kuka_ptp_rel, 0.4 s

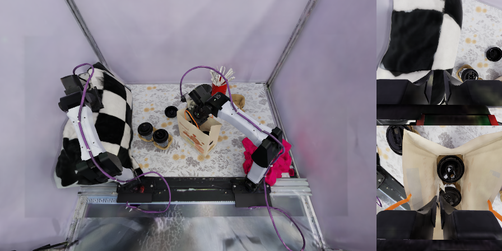R joints 44 100 100 -62 -7 3, 263 -11 221, 26 42 -87, 71 -69 -12, 5. L joints 27 82 97 -61 6 6, 316 456 312, 67 22 -71, 32 -95 0, 24. Camera -184 4 957, 51 2 -86, 1 -100 -2

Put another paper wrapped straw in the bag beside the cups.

R: PTP_REL {A1 0.11, A2 0.08, A3 -0.14, A4 0.16, A5 0.11, A6 -0.03}
R: GRIP(2.1)
L: GRIP(23.9)
